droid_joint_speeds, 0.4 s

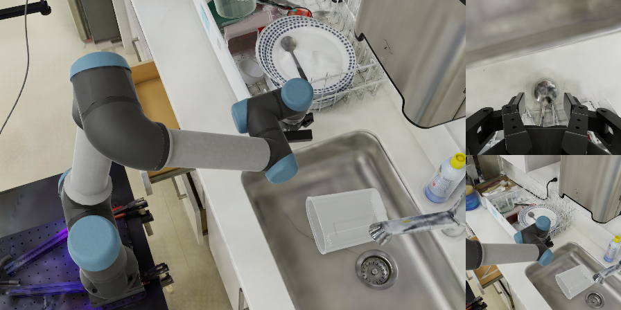R joints -181 -72 107 -129 -74 104, 573 192 55, 8 28 -96, -97 26 -1, 49. Camera 132 -587 1419, 17 47 -86, 94 -34 0

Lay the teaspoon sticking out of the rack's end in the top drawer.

[0.02, 0.04, 0.01, -0.05, 0.00, 0.02, 0.42]
